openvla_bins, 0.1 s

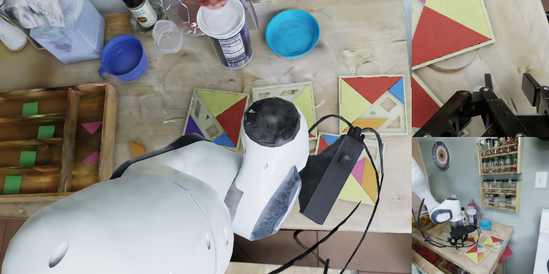R 155 91 816, 22 32 92, -52 83 -17, 41. Camera 856, -23 -29 -93

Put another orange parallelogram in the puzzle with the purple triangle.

122 127 129 128 130 131 120
